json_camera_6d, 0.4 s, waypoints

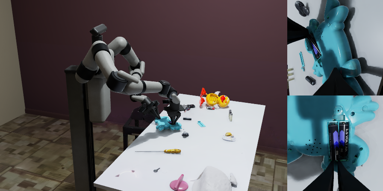R 166 150 1817, -2 90 44, 92 -16 35, 5. L 89 129 1896, 62 75 -22, -64 65 41, 0. Base. Camera 807, 0 -94 -34
{"right": {"position": [0.166, 0.150, 1.817], "rotation": [-0.383, -0.417, 0.824, 0.923, -0.155, 0.351], "gripper": 0.005}, "left": {"position": [0.089, 0.129, 1.896], "rotation": [-0.452, 0.111, -0.885, -0.638, 0.654, 0.407], "gripper": 0.000}, "base": [0.000, 0.000, 0.000]}

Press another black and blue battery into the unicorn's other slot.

{"right": {"position": [0.160, 0.159, 1.830], "rotation": [-0.392, -0.439, 0.809, 0.919, -0.153, 0.363], "gripper": 0.005}, "left": {"position": [0.088, 0.130, 1.900], "rotation": [-0.442, 0.119, -0.889, -0.648, 0.643, 0.408], "gripper": 0.000}, "base": [0.000, 0.000, -0.001]}
